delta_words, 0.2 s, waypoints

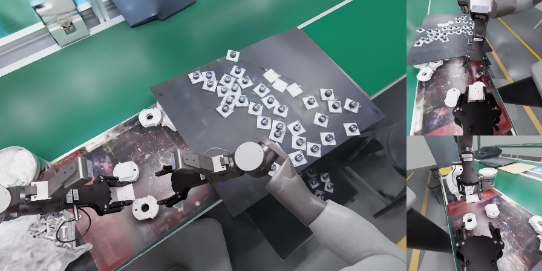R -102 689 132, -87 46 -17, -14 9 99, 70. L -184 647 110, 75 64 17, 30 -10 -95, 41. Camera 785, 1 93 38, 100 -1 0

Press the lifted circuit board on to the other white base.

R down 9 near 10 tipaway 2 ccw 2 tipright 2 open 1 L right 3 down 6 near 9 tipaway 1 cw 2 tipleft 2 close 41
